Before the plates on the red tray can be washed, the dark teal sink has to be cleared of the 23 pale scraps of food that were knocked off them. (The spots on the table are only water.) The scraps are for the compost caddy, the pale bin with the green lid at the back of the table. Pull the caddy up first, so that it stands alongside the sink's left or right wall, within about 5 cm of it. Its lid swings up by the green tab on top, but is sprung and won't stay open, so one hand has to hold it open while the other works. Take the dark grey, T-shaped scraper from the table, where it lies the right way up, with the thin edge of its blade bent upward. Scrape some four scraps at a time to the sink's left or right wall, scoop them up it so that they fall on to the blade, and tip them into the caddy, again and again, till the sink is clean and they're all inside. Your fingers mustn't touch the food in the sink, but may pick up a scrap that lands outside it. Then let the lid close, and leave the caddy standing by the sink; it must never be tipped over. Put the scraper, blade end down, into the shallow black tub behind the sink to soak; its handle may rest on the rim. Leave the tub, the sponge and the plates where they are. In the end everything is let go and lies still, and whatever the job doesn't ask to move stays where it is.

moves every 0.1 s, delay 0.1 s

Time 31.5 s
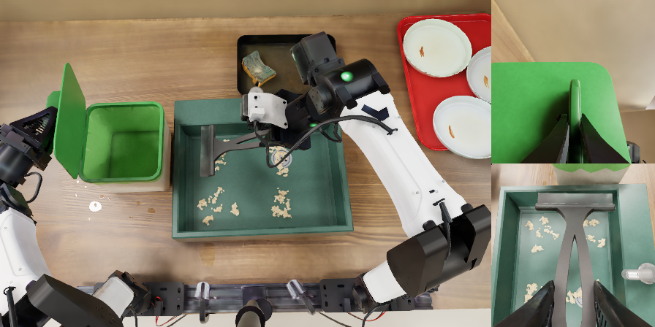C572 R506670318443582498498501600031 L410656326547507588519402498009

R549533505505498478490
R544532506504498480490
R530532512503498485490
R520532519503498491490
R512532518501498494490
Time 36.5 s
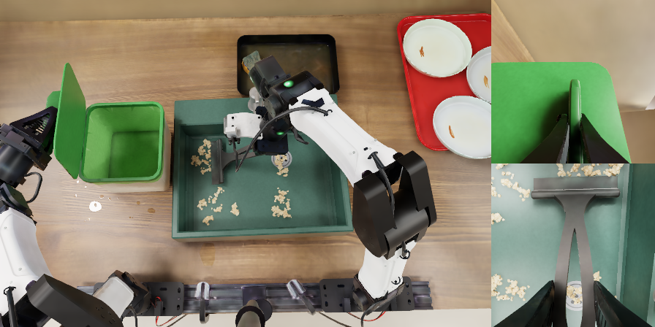C572 R502700324471596495496504600031 L410656326547507588519402498009

R467488504502501503490
R471487504502502503490
R474484504502501503490
R475482503502501503490
R476479503502500503490
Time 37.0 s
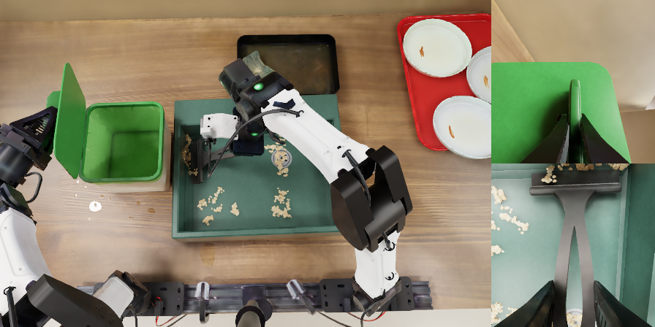C572 R491700324473596496498504600031 L410656326547507588519402498009

R475478503503499504490
R476480504503498506490
R479482504503498507490
R479479502503497510490
R477474502503497511490
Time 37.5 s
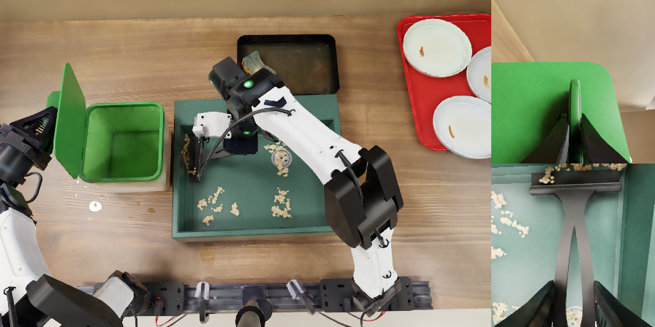C572 R490699324477597496499503600031 L410656326547507588519402498009

R479472502504496516490
R480470503504496522490
R485472501504496528490
R489472499503496533490
R493472495501497537490
R496471491500495538490
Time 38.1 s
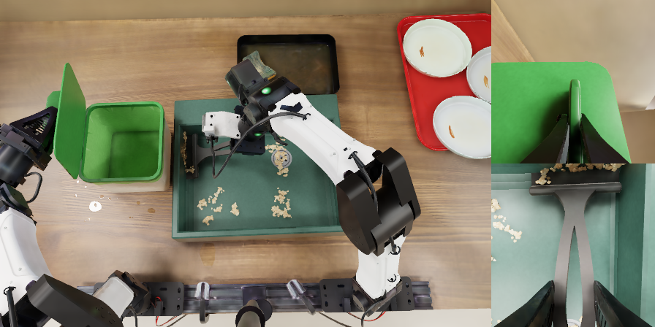C572 R491702326461592500498500600031 L410656326547507588519402498009

R500463485499495540490
R505455479499494541490
R508442477499495535490
R509432480499495528490
R499417494503496522490
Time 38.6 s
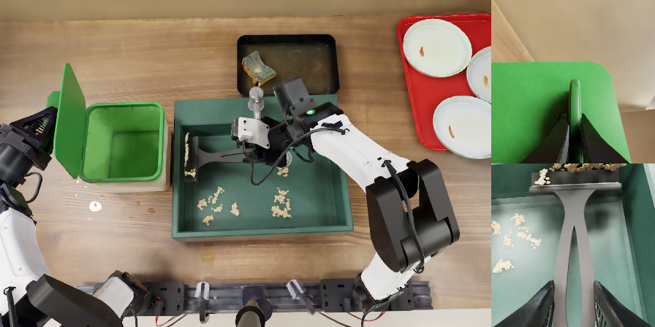C572 R497701320431573495501507600031 L410656326547507588519402498009

R491408504506497517490
R468415518510498514490
R450425524513498512490
R437445518509498509490
R433466515504499505490
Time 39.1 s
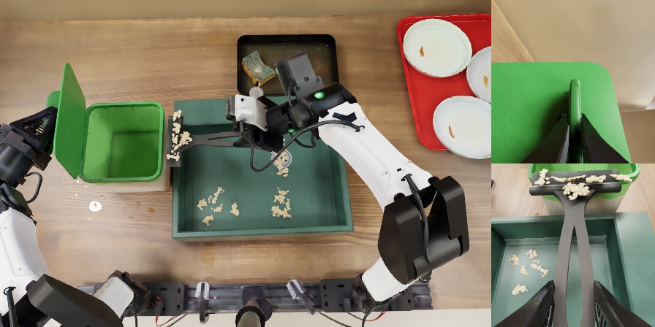C572 R488680323423564496498503600031 L410656326547507588519402498009

R437478517506500502490
R440477522512499501490
R460470522526496501490
R478466520537492500490
R493465517544490499490
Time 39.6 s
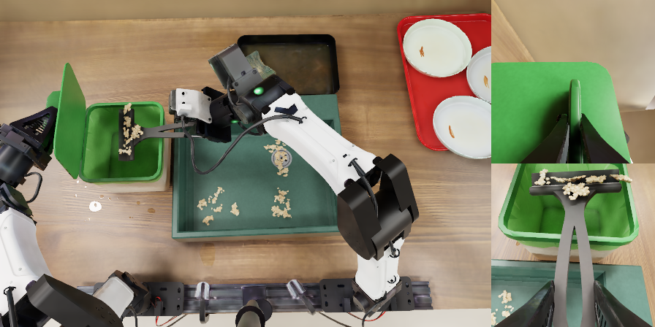C572 R464681328425566500493492599031 L410656326547507588519402498009

R497463514548488498490
R500463506548487496490
R500460502547487496490
R501459500538489498490
R503463498530491499490
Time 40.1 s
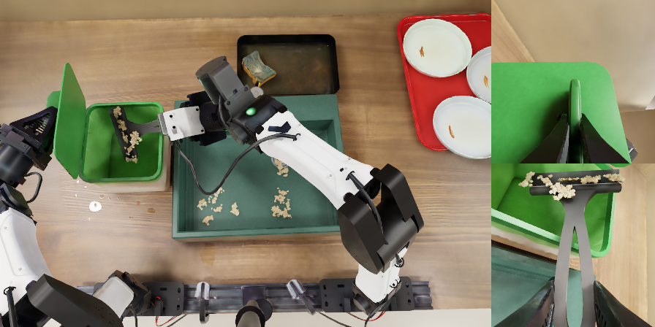C572 R461681332428566523477447582031 L410656326547507588519402498009

R504464499520494501490
R503465499514496502490
R505463495503499503490
R507463490494502503490
R509457486480507503490
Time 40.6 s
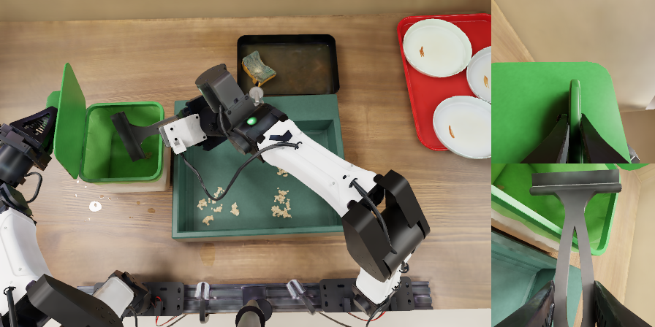C572 R463681332431567527470439574031 L410656326547507588519402498009

R510453485470512504490
R518447489467514507490
R524445493467516510490
R546455490472514509490
R560463485477511508490
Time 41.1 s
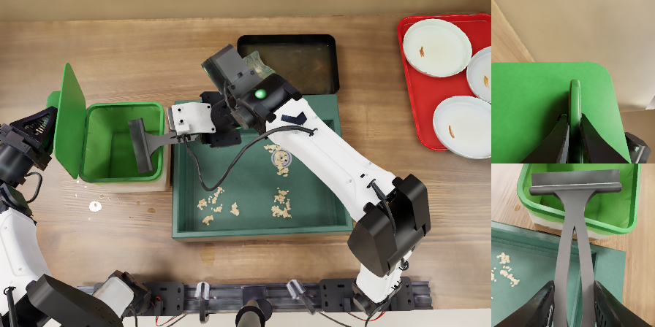C572 R474674324440579506483480596031 L410656326547507588519402498009

R571469482485508506490
R574467481492505505490
R571472487501500502490
R568481493506497500490
R567490498509494497490
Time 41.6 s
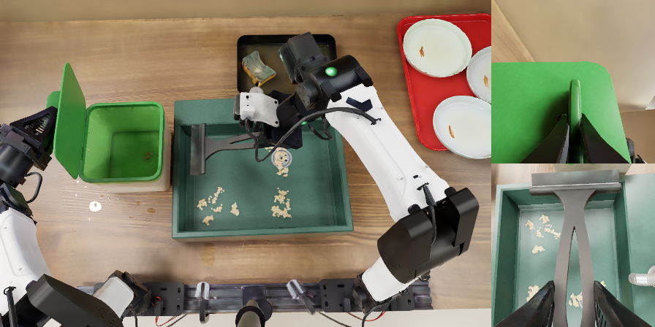C572 R505674319445583493499508600031 L410656326547507588519402498009

R568494499510494494490
R569496500511493492490
R570497500511493490490
R570498500511493489490
R571500500511493488490
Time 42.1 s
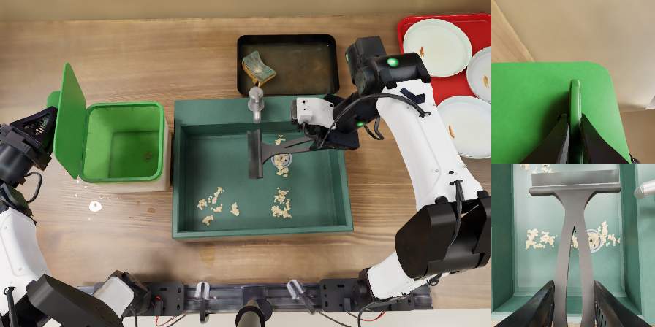C572 R534680320456589492500509600031 L410656326547507588519402498009

R564501502511494489490
R558502504510495490490
R537507510509495494490
R521512517508495497490
R508515515504496500490
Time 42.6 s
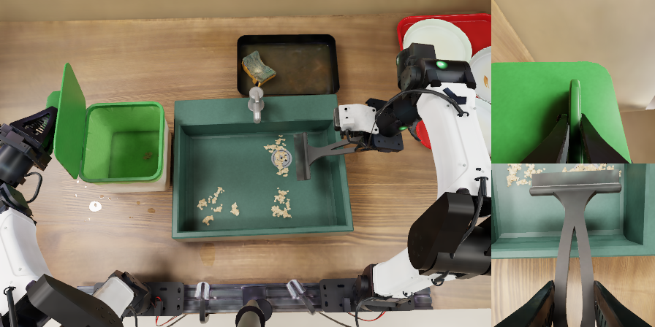C572 R556686322468595497500503600031 L410656326547507588519402498009

R503516511501497501490
R502505506502498501490
R501496504504498501490
R501490503505498502490
R501489503505498502490
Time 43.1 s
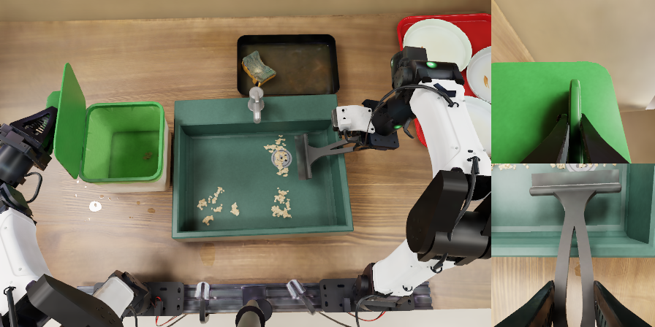C572 R557694325469595495498505600031 L410656326547507588519402498009

R501489503505499502490
R501489503505499502490
R500489503504499502490
R500489503504499502490
R499489503504500501490
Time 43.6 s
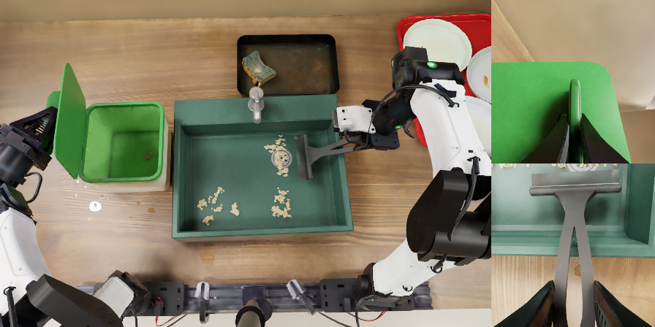C572 R558694325469595495496504600031 L410656326547507588519402498009

R499490504504500501490
R499491503503500501490
R499495503
R500497503
R500498502
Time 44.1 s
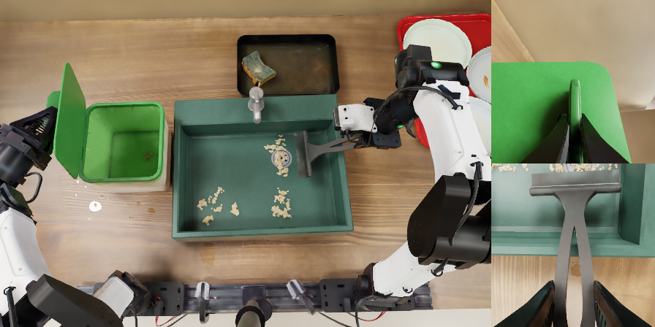C572 R557692325468595498496501600031 L410656326547507588519402498009

hold
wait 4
R499504501499502495490
R497507502498503491490
R495511502497505487490
R492514502497505485490
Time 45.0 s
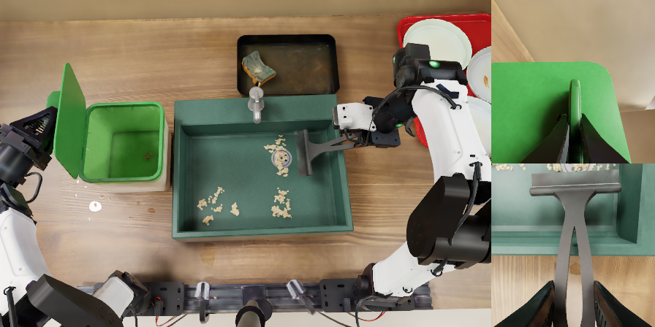C572 R557692326471596498497501600031 L410656326547507588519402498009

R492515501496504485490
R493517499495504486490
R497515499496503489490
R501514500496503492490
R503514499496503494490
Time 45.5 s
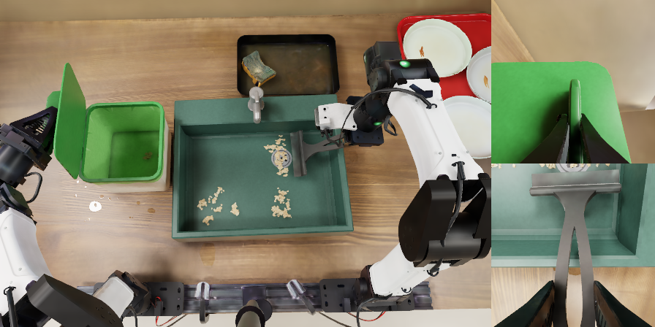C572 R552693327483599498499501600031 L410656326547507588519402498009

R502513499496502496490
R496513499496502496490
R490513499496502497490
R477510499497502497490
R468507498498502498490
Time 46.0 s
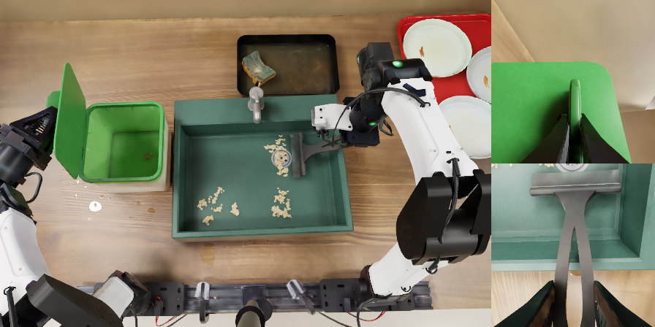C572 R551694327486599497501503600031 L410656326547507588519402498009

R460507498498502498490
R458506499498503498490
R458506501498503498490
R458506501499504498490
R459506500499504498490
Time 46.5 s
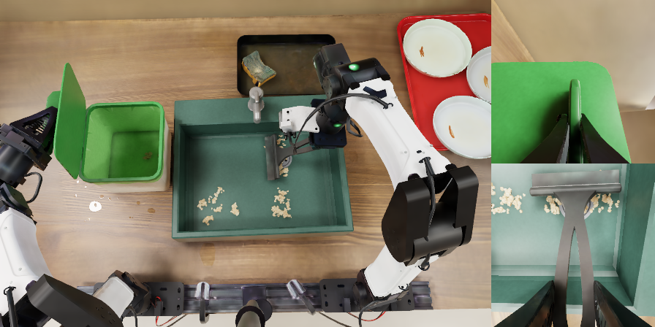C572 R534694326486599496499504600031 L410656326547507588519402498009

R458506500499504498490
R458506501499504498490
R458507500498504498490
R459507499498504497490
R459507498498503497490
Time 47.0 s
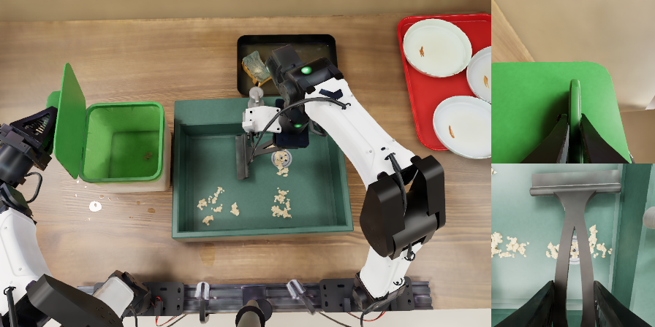C572 R515694326486599497499503600031 L410656326547507588519402498009

R460507497498503497490
R460507498498503497490
R464508498498503497490
R467509498499503497490
R473510498499503497490
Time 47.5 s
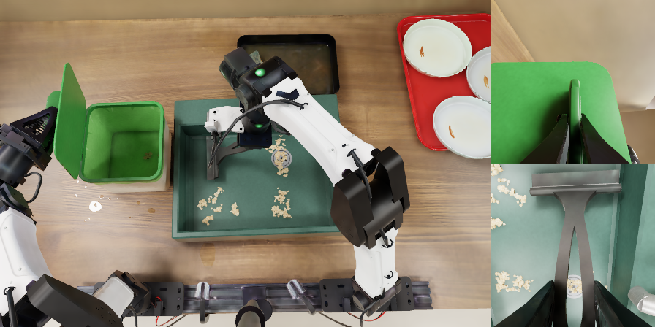C572 R497694325486599497499503600031 L410656326547507588519402498009

R477509498499502497490
R481507498498502496490
R483505498498502496490
R484503500499501497490
R484502500
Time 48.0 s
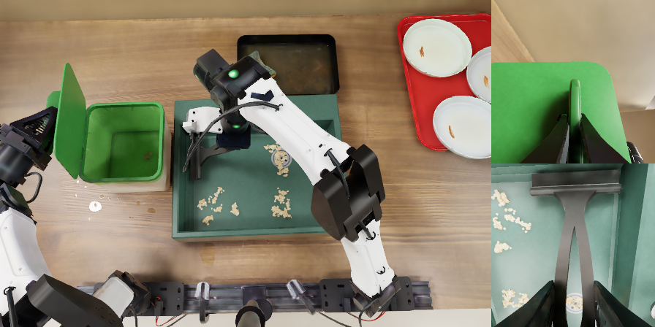C572 R488693325486599496500504600031 L410656326547507588519402498009

R490504500
R495507500
R497505499500501499490
R495501498501500501490
R497499499501500506490
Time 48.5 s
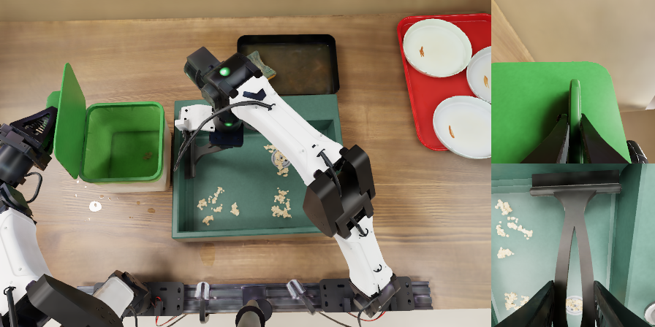C572 R485692325487599497500503600031 L410656326547507588519402498009

R499498499501499511490
R503498497500499518490
R505497495499499523490
R506497491498498528490
R506495489497497531490
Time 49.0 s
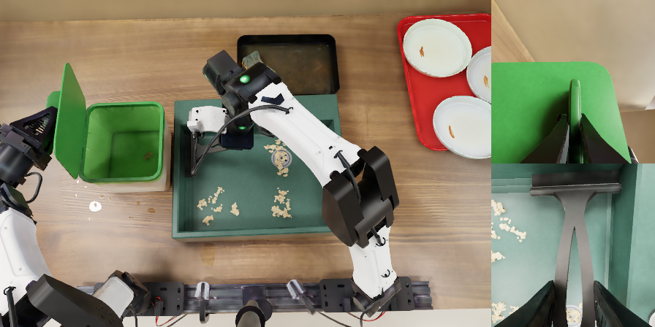C572 R488696326473596499499501600031 L410656326547507588519402498009

R511489482496497532490
R515484476494497532490
R517471472493497527490
R516464472493497521490
R504450484496497514490
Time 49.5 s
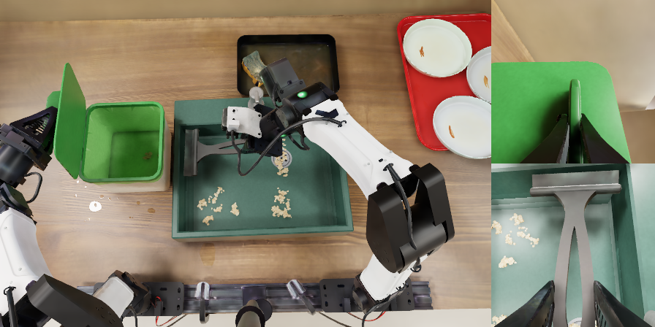C572 R496692322442581497501504600031 L410656326547507588519402498009

R495442493498498510490
R471449509502499507490
R452460517504499506490
R438484512500499502490
R436506508494501497490
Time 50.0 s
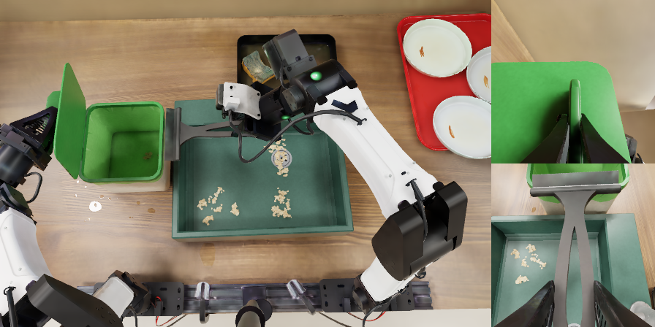C572 R488671325432574499498500600031 L410656326547507588519402498009

R439513514499501495490
R440509521506501495490
R461505520520498494490
R480504516530496492490
R495503512537494491490
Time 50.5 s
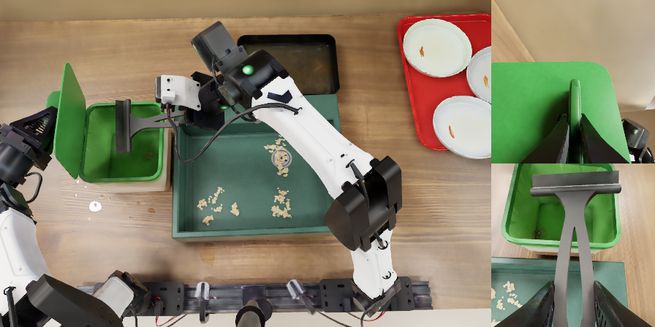C572 R463671330433575504494489599031 L410656326547507588519402498009

R504502508541492489490
R506496503541491489490
R506493500540491488490
R508498496531493489490
R509504495523495489490
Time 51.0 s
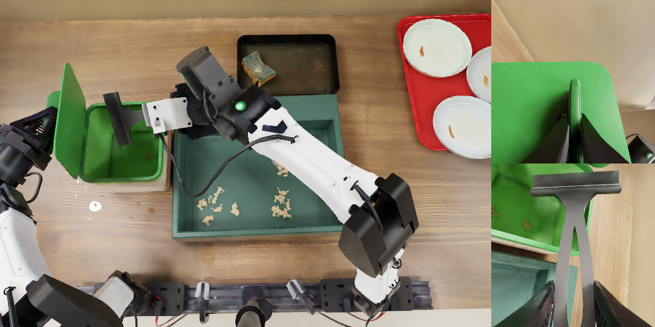C572 R460670333436569533481444580031 L410656326547507588519402498009

R509505497514497492490
R507503498508499495490
R506500498505500497490
R504497497504500498490
R504496497503500499490
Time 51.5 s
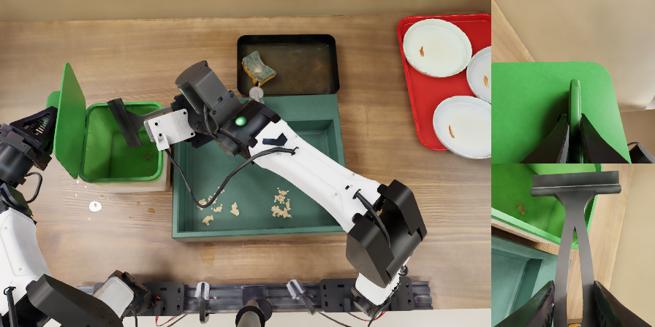C572 R461672333440569540473435571031 L410656326547507588519402498009

R503496496
R502497497
R501499498
hold
R501502500
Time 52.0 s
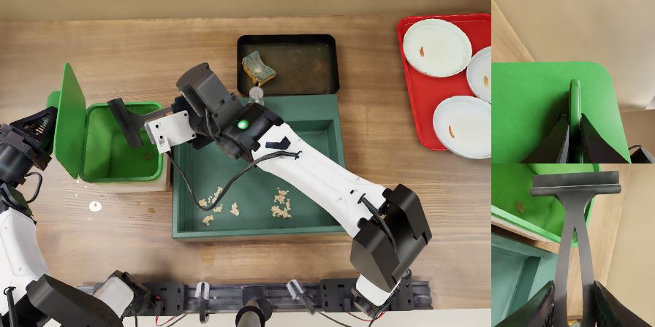C572 R462671332440568542473433569031 L410656326547507588519402498009

hold
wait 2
R503502495492503499490
R507503490484505498490
R509493486472510498490
R505480488464514502490
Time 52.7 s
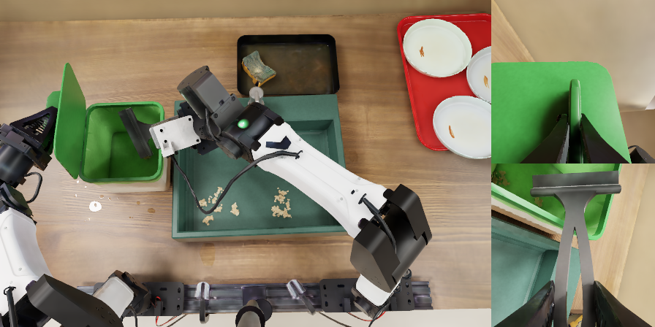C572 R466673328446577535470444577031 L410656326547507588519402498009

R510476494462517506490
R518481499461519507490
R540492494465517505490
R555498488470514504490
R567506484476510499490
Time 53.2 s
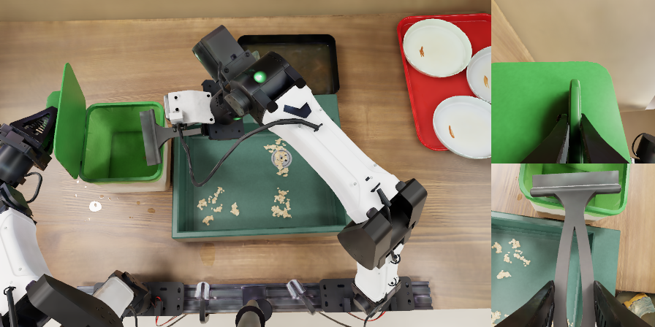C572 R479665323453588509488484598031 L410656326547507588519402498009

R572503482483508497490
R566507487492504494490
R562515491496501489490
R560523493498499485490
R562528495499499482490
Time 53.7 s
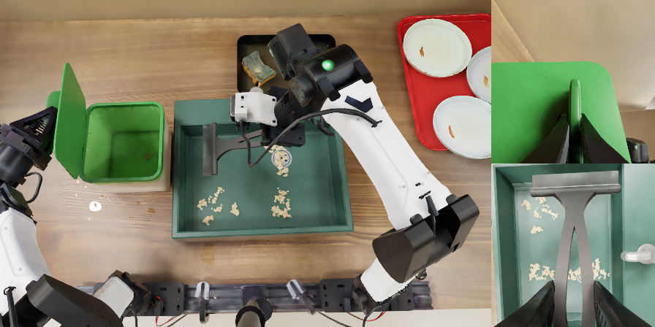C572 R508669318463593498500502600031 L410656326547507588519402498009

R563529496500499481490
R564528496500499480490
R550532499501499485490
R537537503502499489490
R522536499499499494490
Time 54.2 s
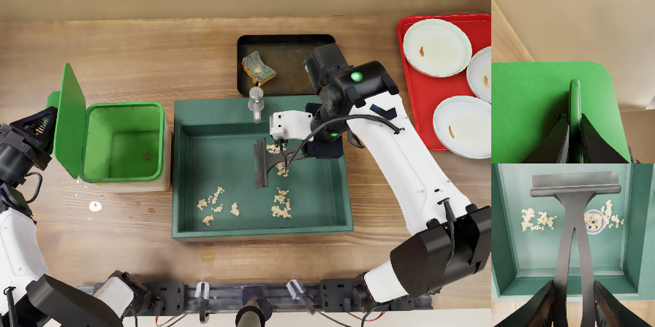C572 R530680316483599500501501600031 L410656326547507588519402498009

R515533494496500496490
R509520495496500498490
R506509497
R504503500
R504502500
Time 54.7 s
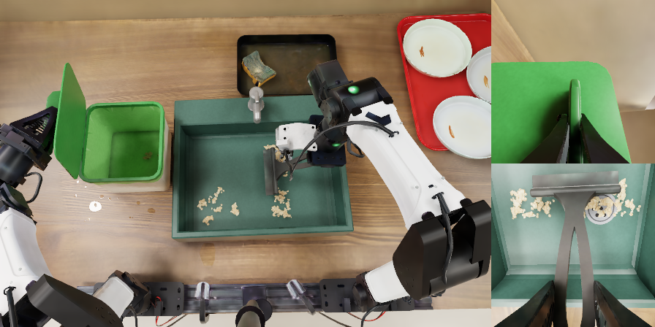C572 R534690315488599498499502600031 L410656326547507588519402498009

R504502500
R503502500
R501502499
R500502499
R500502499
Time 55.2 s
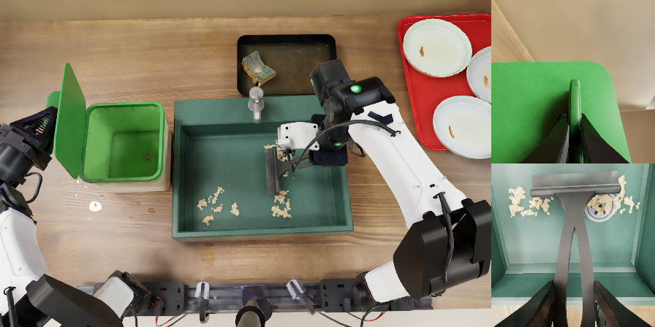C572 R534690315488599498500502600031 L410656326547507588519402498009

R500502499
R500502500
R499502500
R499502500
R499502500
R499502500
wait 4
R496500494
R494501488500501501490
R490501475
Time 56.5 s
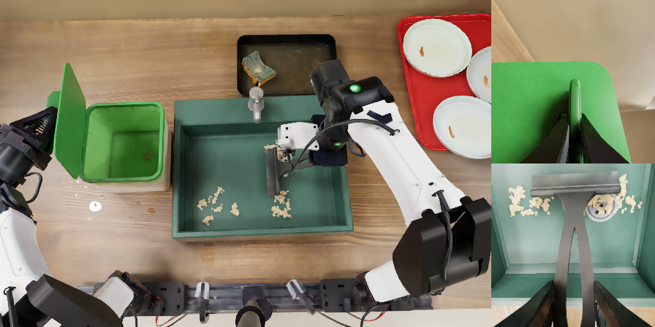C572 R535691315488599496500504600031 L410656326547507588519402498009

R484499465
R480494463504502503490
R480494464504503504490
R482501473503503503490
R483508482501503503490
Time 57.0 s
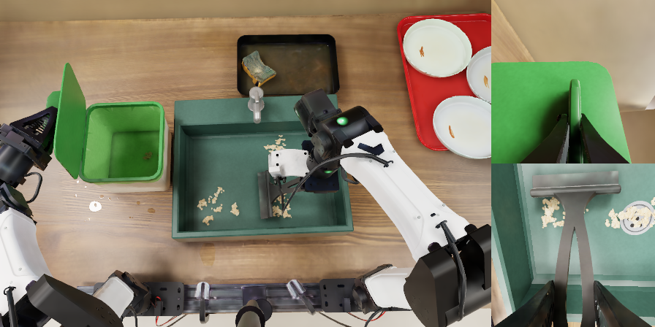C572 R529693301488599495498505600031 L410656326547507588519402498009

R486511490500503502490
R488511492
R491506494
R495503495
R498502495
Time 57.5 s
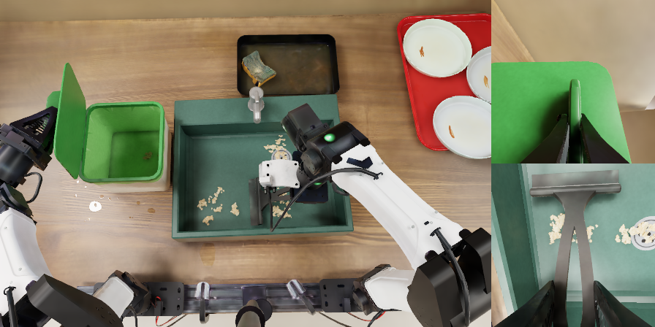C572 R525696298486599496500504600031 L410656326547507588519402498009

R498502496
R498502496
R498502496
R499501496
R500501497
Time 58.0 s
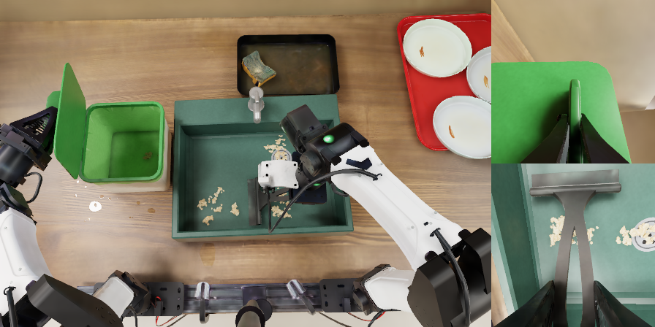C572 R524697298486599496501504600031 L410656326547507588519402498009

R501501498
hold
hold
hold
R497501499
R493502499
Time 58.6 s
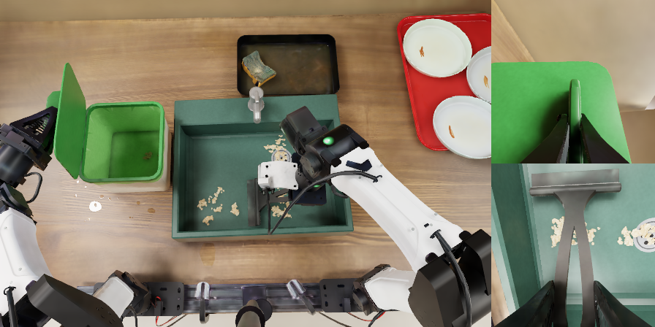C572 R524697297486599496501504600031 L410656326547507588519402498009

R486502500
R481501502
R471501503
R463499505
R457498505
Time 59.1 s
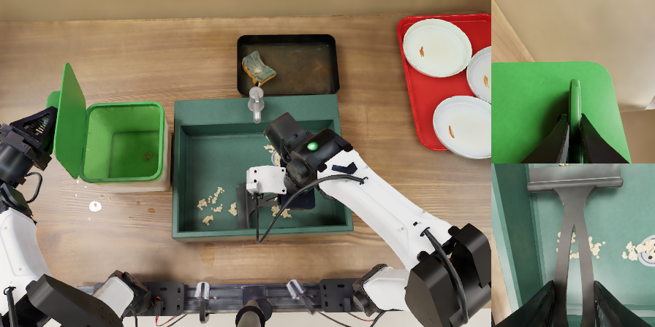C572 R518698295487599496499504600031 L410656326547507588519402498009

R455497505
R456496505501503501490
R456496505500503501490
R460496505500503502490
R463496506501502502490
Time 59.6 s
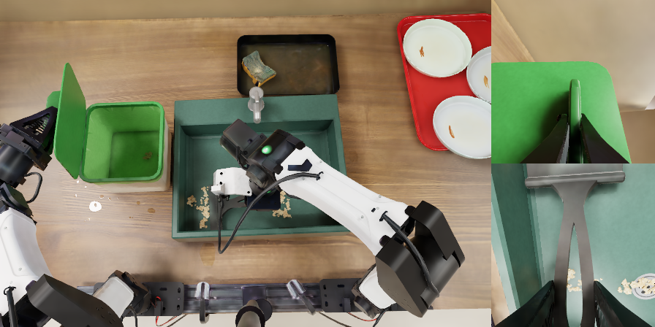C572 R502698295489599496499504600031 L410656326547507588519402498009

R469495506501503502490
R471495506501502502490
R474492506501502502490
R475490506
R477487507501502502490
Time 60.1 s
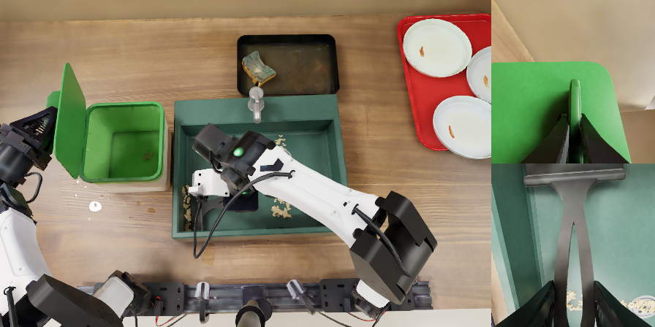C572 R492699294489599496499504600031 L410656326547507588519402498009

R477486508501501503490
R479488508501501504490
R482490508502501505490
R482487507502500506490
R482483506502500507490
